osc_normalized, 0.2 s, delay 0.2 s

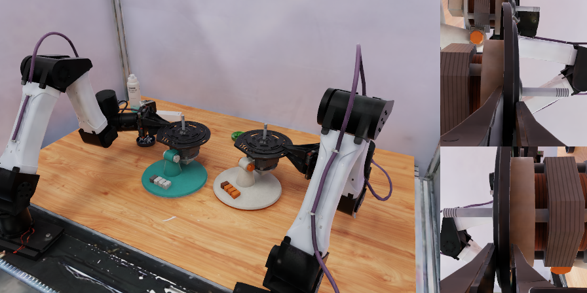R 379 -235 133, 57 82 3, -2 5 -100, 9. L 401 121 126, 35 -94 4, 5 6 100, 7. Camera -369 -308 585, 81 28 -52, 33 -94 1

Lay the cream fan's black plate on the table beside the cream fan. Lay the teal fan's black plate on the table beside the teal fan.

[0.000, -0.001, 0.076, 0.009, 0.009, -0.001, 1.00, 0.000, 0.001, 0.071, 0.000, 0.000, 0.000, 1.00]
